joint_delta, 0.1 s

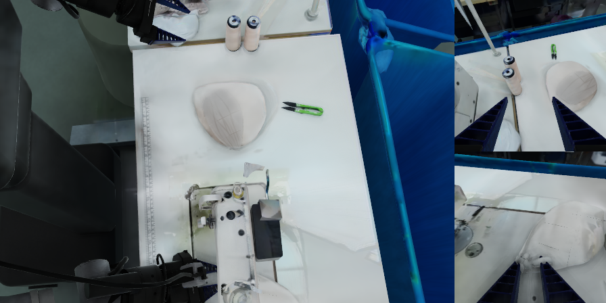R joints 16 -26 11 -97 -6 7 -78, 363 -300 10, 88 8 -47, 13 -99 6, 29. L joints 28 54 -19 -143 -19 38 36, 325 240 174, 86 -16 -49, -21 -98 -6, 68. Camera 370 -319 1057, 3 28 -96, 100 -9 0

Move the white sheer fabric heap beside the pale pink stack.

R500500500500500500500471 L532490532508507461495499
